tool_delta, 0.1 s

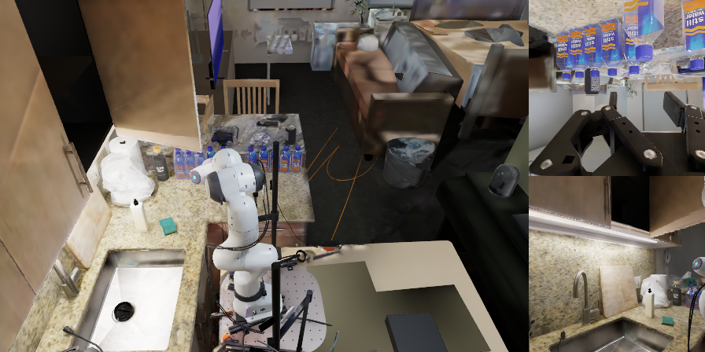R -176 1223 1612, 41 40 82, -89 0 45, 54. Camera 1626, 0 63 78, 100 0 0

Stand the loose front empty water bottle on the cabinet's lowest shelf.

R515506523505495501499
